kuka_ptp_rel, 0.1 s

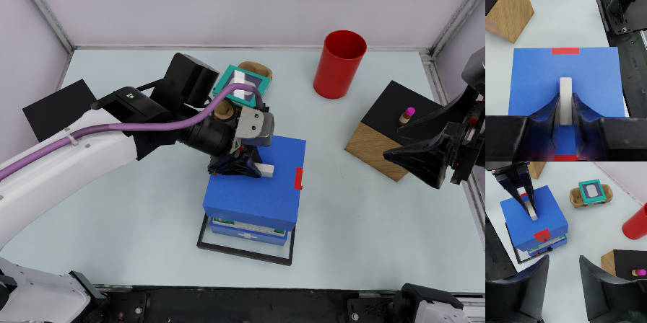R joints -12 58 76 -64 -59 -41, 223 -216 335, 53 76 -38, 82 -57 0, 45. L joints -38 93 77 -36 50 44, 238 -17 214, -14 -85 -50, -99 17 -1, 16. Camera 0 -2 707, 45 2 -89, 2 -100 -1

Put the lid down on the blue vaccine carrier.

R: GRIP(45.3)
L: PTP_REL {A1 -0.07, A2 0.13, A3 -1.14, A4 1.38, A5 -0.04, A6 -0.08}
L: GRIP(0.0)
